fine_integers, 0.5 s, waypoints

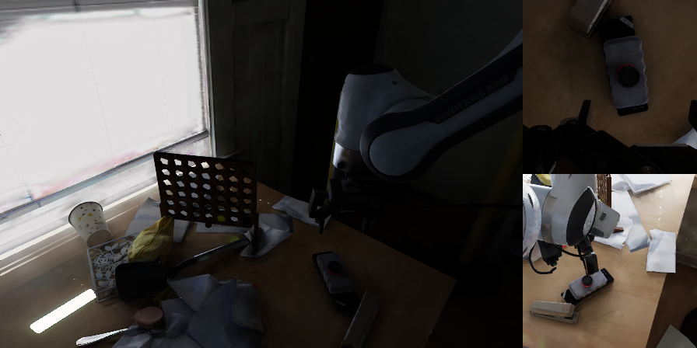R 542 68 166, 0 0 -100, 72 69 0, 88. Camera 285 591 653, 58 -62 -53, -72 -69 1
54166,6755,16590,-12368,-28873,-2,8840

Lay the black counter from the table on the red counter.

done
